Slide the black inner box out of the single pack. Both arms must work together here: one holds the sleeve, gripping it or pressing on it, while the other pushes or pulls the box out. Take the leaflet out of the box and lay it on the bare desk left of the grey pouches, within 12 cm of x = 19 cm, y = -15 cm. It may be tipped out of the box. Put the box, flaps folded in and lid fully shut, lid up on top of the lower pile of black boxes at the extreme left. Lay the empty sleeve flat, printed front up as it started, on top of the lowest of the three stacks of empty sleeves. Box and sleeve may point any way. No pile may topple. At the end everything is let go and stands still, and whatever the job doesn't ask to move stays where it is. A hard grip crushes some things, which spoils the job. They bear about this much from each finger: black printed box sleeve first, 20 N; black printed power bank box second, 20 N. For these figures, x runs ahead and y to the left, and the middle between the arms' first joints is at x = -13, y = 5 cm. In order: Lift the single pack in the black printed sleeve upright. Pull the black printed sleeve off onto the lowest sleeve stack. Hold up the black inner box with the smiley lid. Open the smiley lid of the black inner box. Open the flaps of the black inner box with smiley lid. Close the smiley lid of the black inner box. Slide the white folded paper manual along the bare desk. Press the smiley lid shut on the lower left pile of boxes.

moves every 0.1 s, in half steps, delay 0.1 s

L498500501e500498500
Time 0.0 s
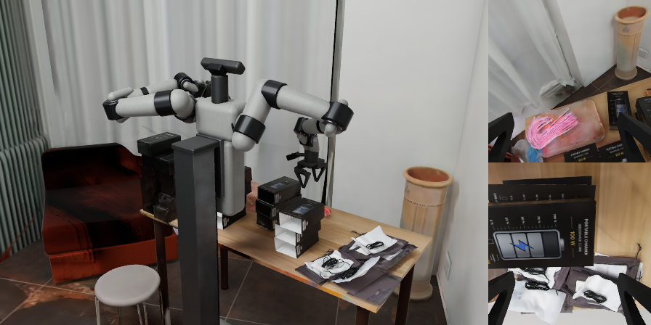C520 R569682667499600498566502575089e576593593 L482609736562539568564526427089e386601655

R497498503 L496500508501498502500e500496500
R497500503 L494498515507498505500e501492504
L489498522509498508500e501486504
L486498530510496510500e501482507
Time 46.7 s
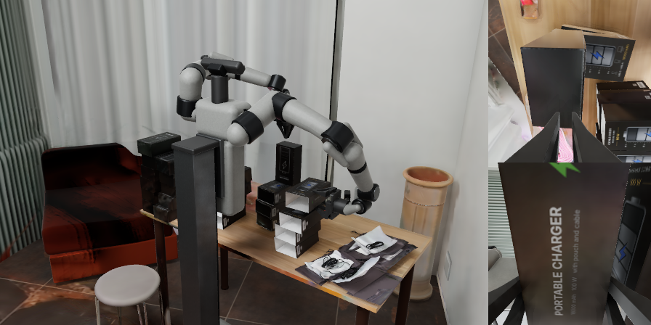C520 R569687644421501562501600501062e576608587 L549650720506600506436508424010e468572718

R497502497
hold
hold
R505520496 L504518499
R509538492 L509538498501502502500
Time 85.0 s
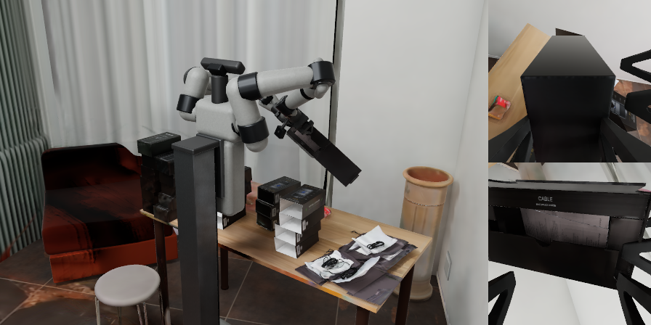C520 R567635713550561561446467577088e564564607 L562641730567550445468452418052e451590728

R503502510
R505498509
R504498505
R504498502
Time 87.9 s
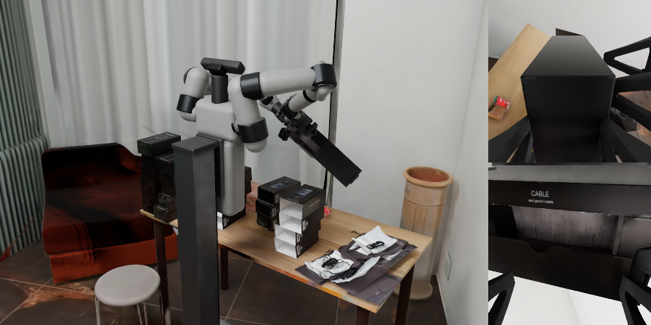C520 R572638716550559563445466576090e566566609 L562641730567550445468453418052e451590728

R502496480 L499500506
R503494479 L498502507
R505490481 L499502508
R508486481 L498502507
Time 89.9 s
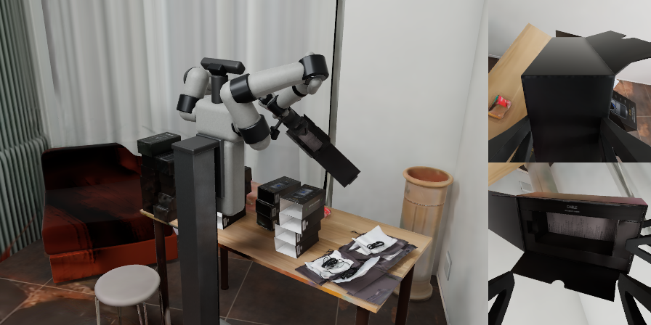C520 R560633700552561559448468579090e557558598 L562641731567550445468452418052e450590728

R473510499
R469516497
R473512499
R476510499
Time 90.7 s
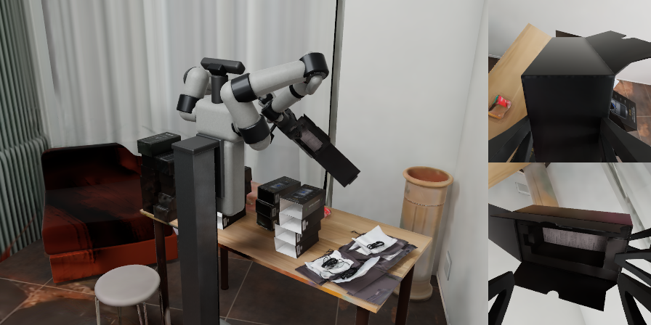C520 R555637700552560560448467578090e557558604 L562641731567550445468452418052e450590728

R482504500
R486500501
R487500500
R490498500
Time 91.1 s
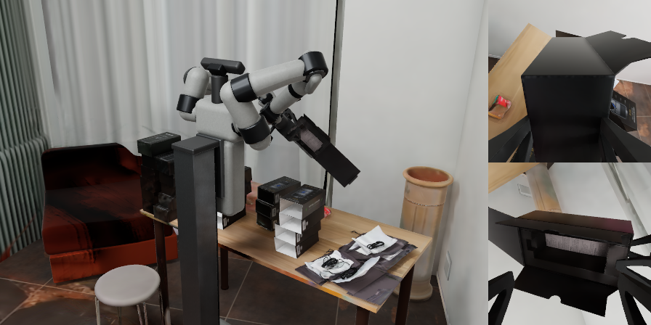C520 R553638699552561560448467579090e557557606 L562641731567550445468452418052e450590728

R491498502
R491498502
R491498502
R491498502
R496498501
hold
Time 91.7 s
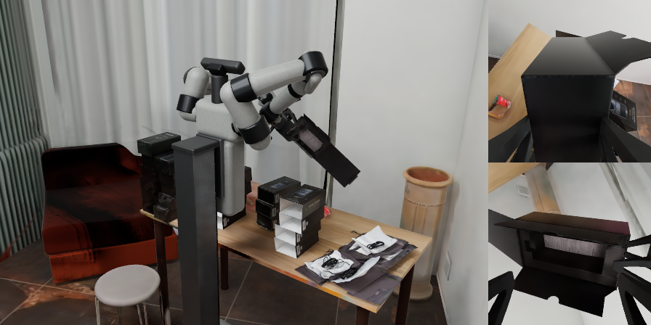C520 R552638699552561560447467578090e557557607 L562641731567550445468452418052e450590728

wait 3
R499502496501500502495
R500504490501500502495
R501506489500500500495 L517522489503504495500
R504502492500502500495 L532544476508508491500
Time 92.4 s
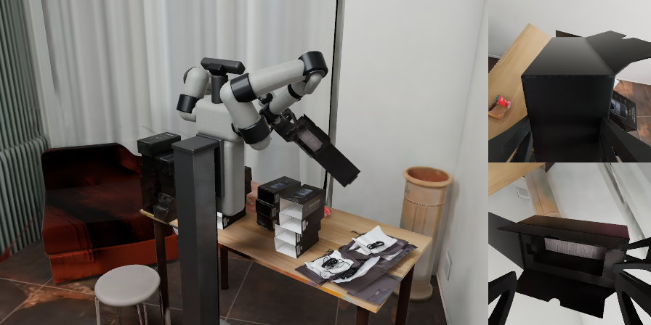C520 R552639698551561561447467578085e557557606 L562641731567550445468453418052e451591728

R503500495501500502495 L541558469508510488500
R502502493501500502495 L540566467507510489500
R502504490500502500495 L538568471507508489500
R499504493500500500495 L537566470507508489500
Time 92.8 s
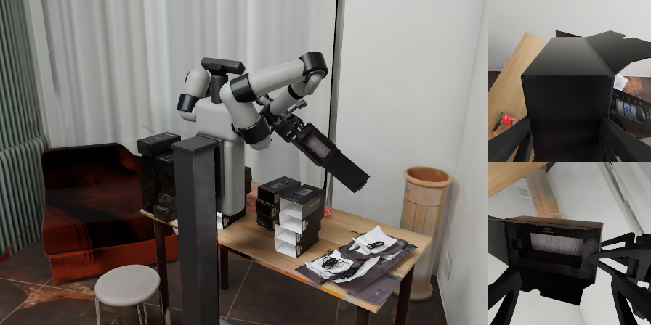C520 R552640696551561561447466578077e557557605 L571649725568547444458463417052e456597729

R502502493502500499495 L539564465507508489500
R501502492502500499495 L539564465507508489500
R499502493500500500495 L537564467507510489500
R501502494500500500495 L536566465508510488500
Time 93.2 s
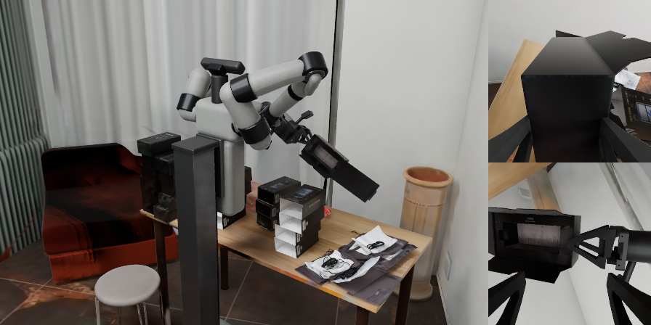C520 R552641695551561561447466578070e557557605 L579659720569545443450472418052e463607728

R502502493500500500495 L535566461508510488500
R502502493501500502495 L535564458508510488500
R502500496503500500495 L531566456509512485500
R502500499500502500495 L529566456510512484500
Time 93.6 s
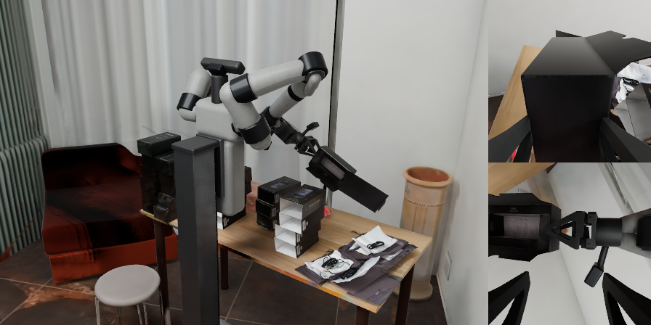C520 R552641693551561561447466578062e557557604 L587670715569542442443484420052e470616726

R500500500500500500495 L523566458509512485500
R500500500500500500495 L514564455510512481500
R502500499500500500495 L506564451514514476500
R500500500500500500495 L501548463507510484500
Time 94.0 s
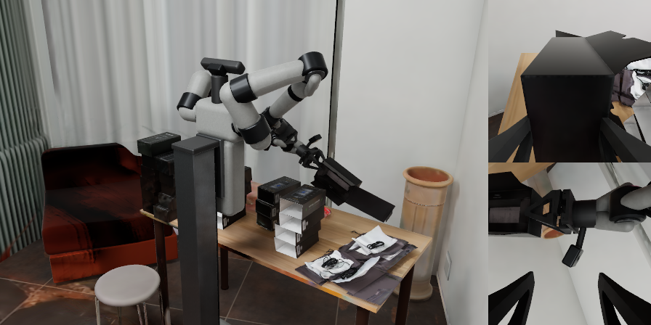C520 R552642693551561561448466578054e557557604 L591682708570539440435500424052e476625722

R500500500500500500495 L496544470507506486500
R500500500500500500495 L498538473509506482500
R500500500500500500495 L498536473509506482500
R500500500500500500495 L497530477504504489500
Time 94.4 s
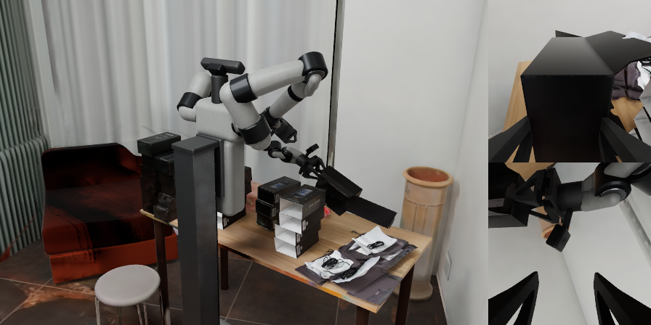C520 R552641693551561561448466578047e557557604 L590690703571535438431513429052e478632719

R500500500500500500495 L499514486511508485500
R500500500500500500495 L501504494523510478500
R500500500500500500495 L504500499527512476500
R500500500500500500495 L503502497524512475500
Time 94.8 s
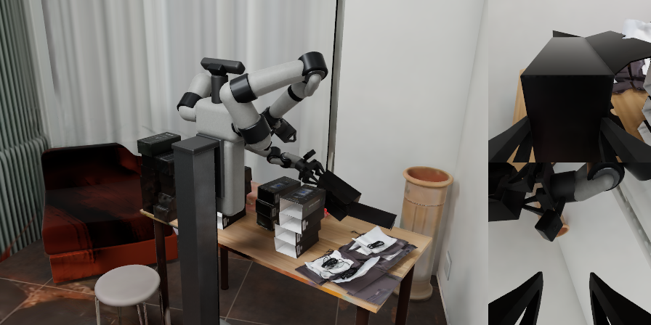C520 R552641693551561561448466578039e557557604 L590693701570534437429530436052e480635716

R500500500500500500495 L502502496524512475500
R500500500500500500495 L500504490527512476500
R500500500500500500495 L498502488527512476500
R500500500500500500495 L498498488524512475500
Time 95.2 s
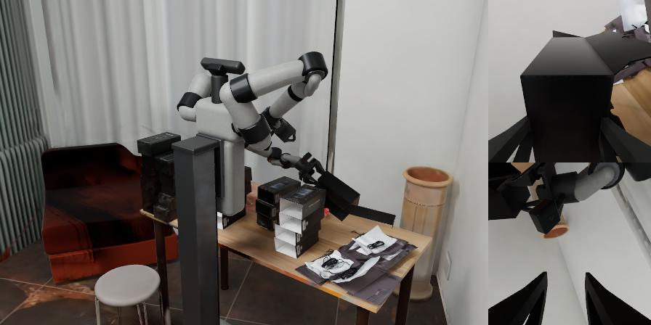C520 R552641693551561561448466578032e557557604 L590693701571534438431553451052e483635715

R500500500500500500495 L496498485524512475500
R500500500500500500495 L494500484524512475500
R500500500500500500495 L492498484524514475500
R500500500500500500495 L493498485524512475500
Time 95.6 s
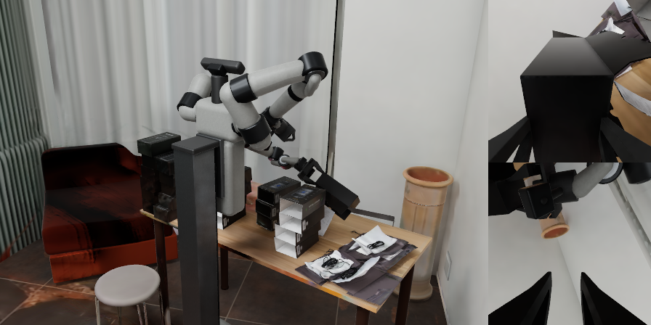C520 R552641693551561561448466578024e557557604 L589693700571534438439573470052e485635714

R500500500500500500495 L493500485522512477500
R500500500500500500495 L492496484522512477500
R500500500500500500495 L494496487514508483500
R500500500500500500495 L494498487514508486500
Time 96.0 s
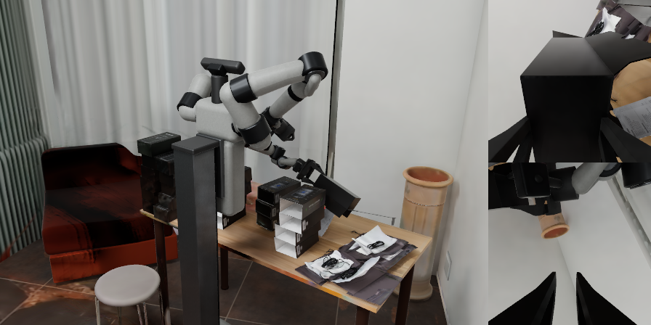C520 R552641693551561561448466578016e557557604 L588692698572533438450586487052e484635714

R500500500500500500495 L491506489520510484500
R500500500500500500495 L493504488516510484500
R500500500500500500495 L494506492506504495500
R500500500500500500495 L496506493
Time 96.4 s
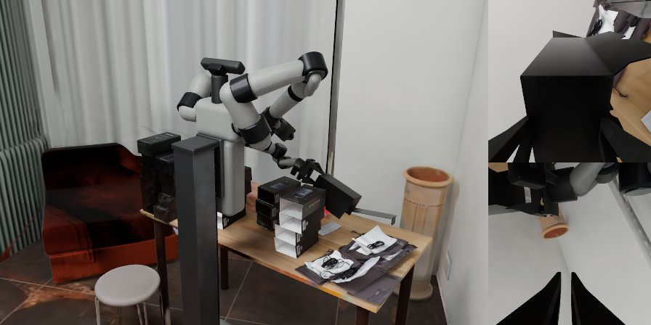C520 R552641693551561561448466578007e557557604 L587691697571533438458591501052e484635715

L498502494
L496506493
L496506493
L499504496
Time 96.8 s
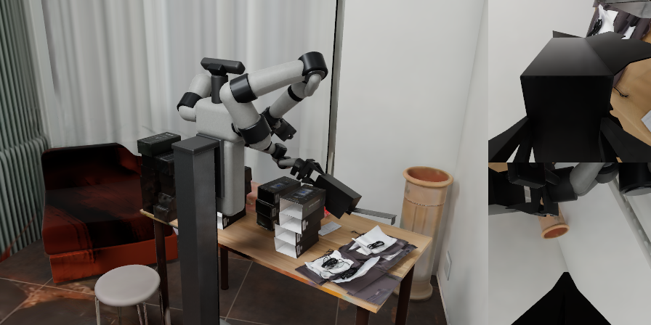C520 R552641693551561561448466578000e557557604 L587691697571533438459591501052e484635715

L499502496
hold
hold
hold
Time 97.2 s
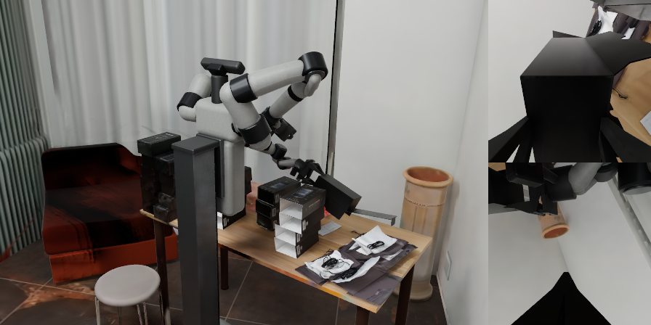C520 R552641693551561561448466578000e557557604 L587692696571533438458591500052e483635715

hold
L493480511488492510500
L485462523478486521500
L478458533478484526500
L481452544480482526500
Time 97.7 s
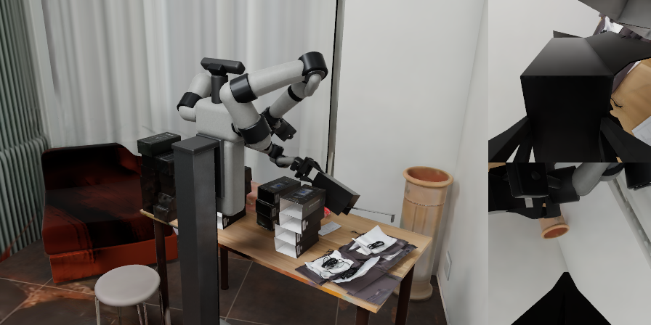C520 R552641693551561561448466578000e557557604 L585687696572532438450585486052e478634718

L480450539479484525500
L478452533479486525500
L480454535479484525500
L480454535479484525500
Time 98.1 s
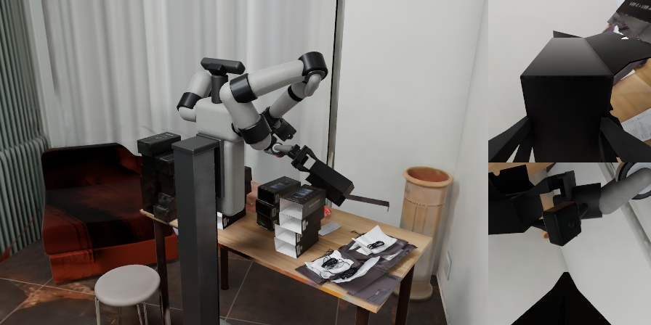C520 R552641693551561561448466578000e557557604 L582678703573534441438570465052e469625724

L480454535479484525500
L480454535479484525500
L480454532479484525500
L480454532476484525500
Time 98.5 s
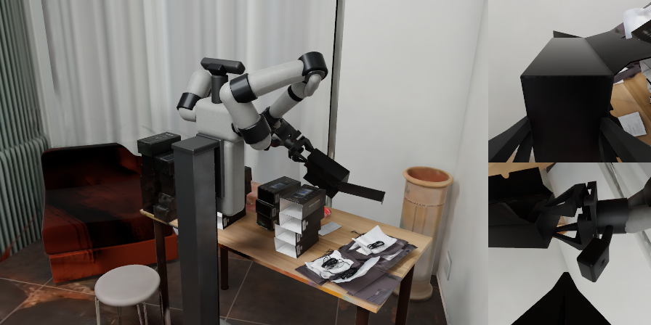C520 R552641693551561561448466578000e557557604 L578669709574538444433550446052e462617727

L481456531476484525500
L480458532479484525500
L480458529479486525500
L480458529478486523500
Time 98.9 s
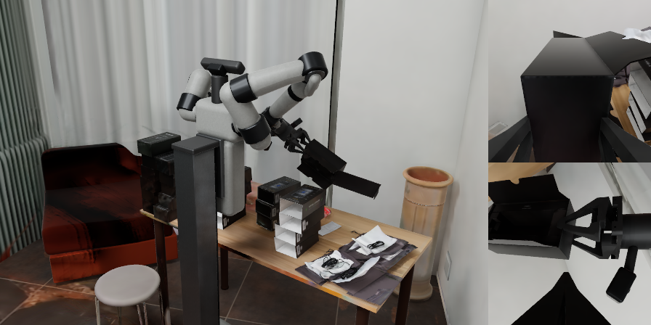C520 R552641693551561561448466578000e557557604 L574662714573541445433529432052e457609729

L481458531478484523500
L481458531478484523500
L484456531478484523500
L485452533478484523500
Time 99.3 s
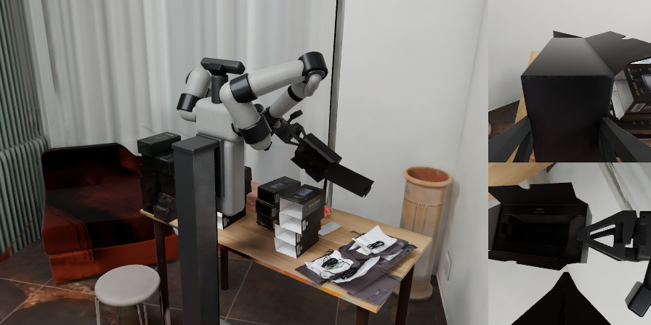C520 R552641693551561561448466578000e557557604 L569656719571545446440499420052e452601729

L487452531477484522500
L487452531478484521500
R492514506 L487458531480486519500
R486526511 L490462529484488516500
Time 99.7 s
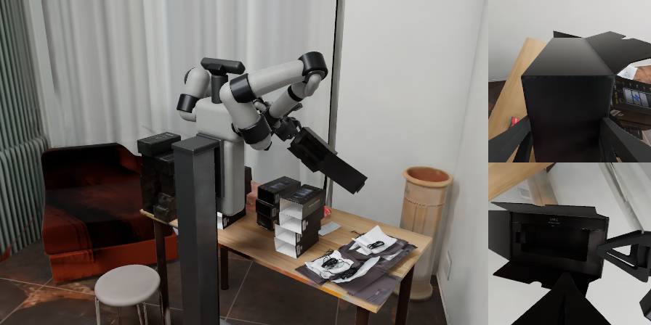C520 R552641694551560561448465578000e557558605 L566649723568548445451474417052e451594728

R482534512 L492468528487488513500
R494520505 L497476518494494508500
R495516504 L498478517495496504500
R497516505 L500478516494494505500
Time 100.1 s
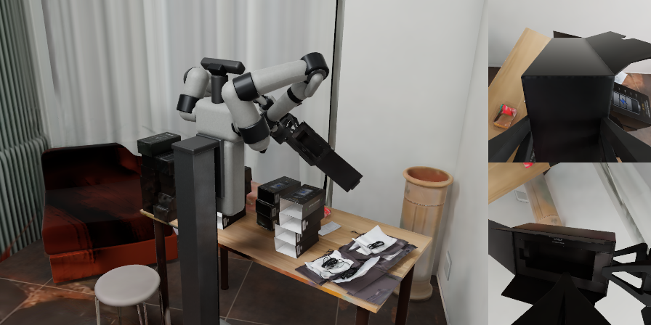C520 R548645696550560562447465577000e559559614 L563645727567550445460462417052e451591728

R495518504 L499478514494494505500
R498516504 L500476516495496504500
R500514503 L501478514497496503500
R500512503 L501480514497496503500
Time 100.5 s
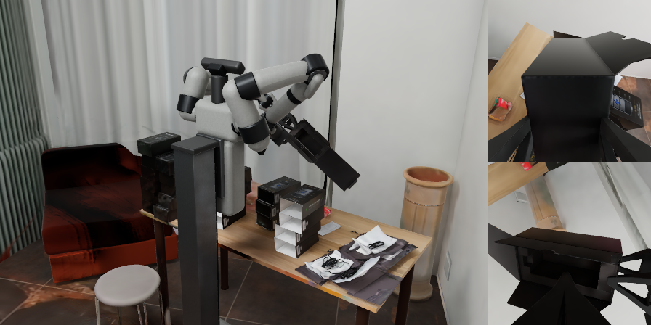C520 R547647697550560562447465577000e560561619 L562644729566551445465456417052e451590728

R500512503 L502480512496496501500
R500512503 L502480512496496501500
R501510502 L504482507
R503506500 L504484507
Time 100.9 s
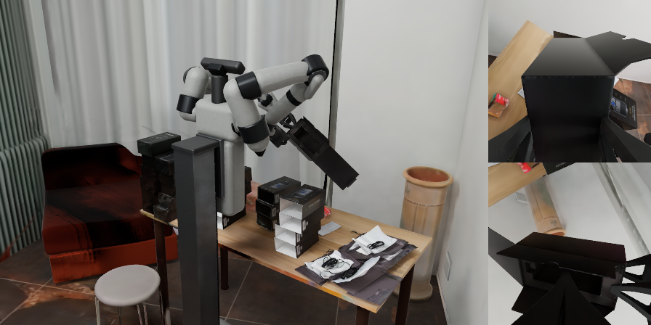C520 R546649698550560562447465577000e560562622 L561643730566551445469452418052e451589727

R507502499 L505486506
R504502499 L505486506
R504502499 L505486506
R504502499 L505486506
R504502499 L505490503
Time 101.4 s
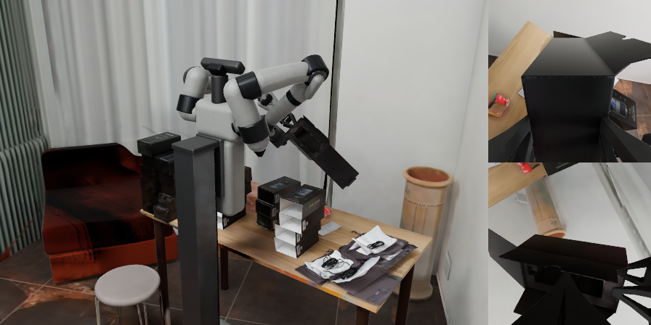C520 R546649698550560562447465577000e560562622 L561642730567550445469452418052e451589727

L503494500
hold
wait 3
R513512523
R524524545
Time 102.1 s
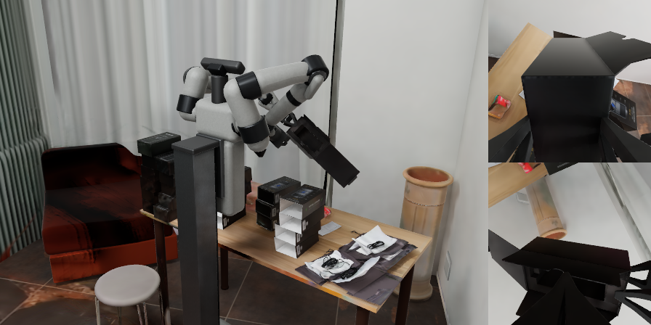C520 R547650697550560562447465577000e560562623 L562641730567550445468452418052e451588727

R524530555
R519534552
R528502534
R532468517
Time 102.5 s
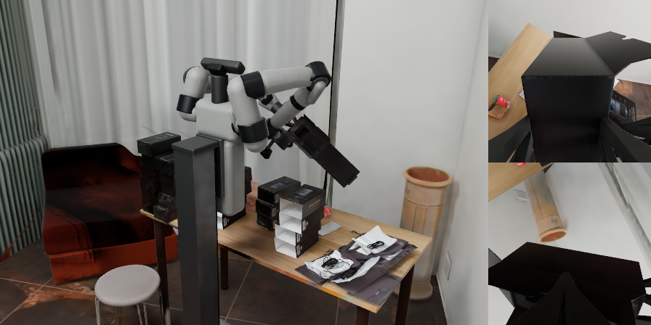C520 R554655708552560561448466578000e564568627 L562641731567550445468452418052e451588727

R543454511
R544454516
R536472522
R538482531
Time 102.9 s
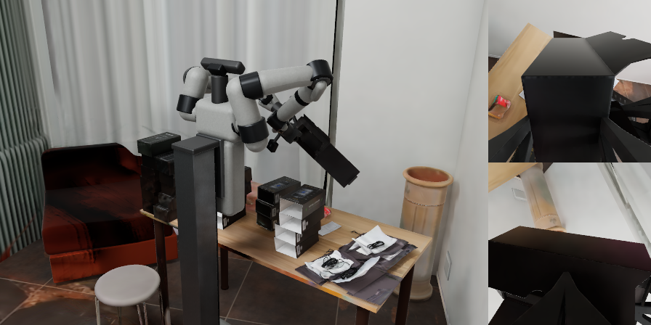C520 R561649711551561561447466578000e564565620 L562641731567550445468452418052e451588727

R525498531
R516506529
R498492491
R480466460
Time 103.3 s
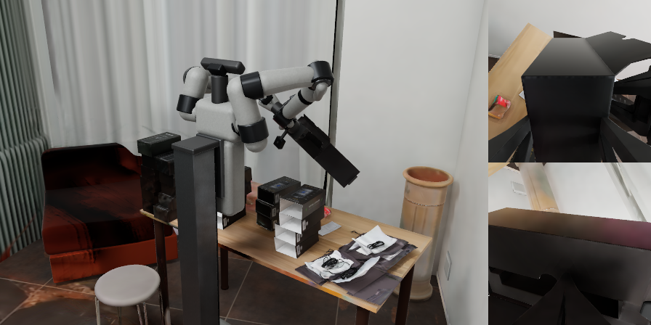C520 R567647716552560561448466578000e564565618 L562641731567550445468453418052e451588727

R488442445
R502432446
R525418458
R540412470
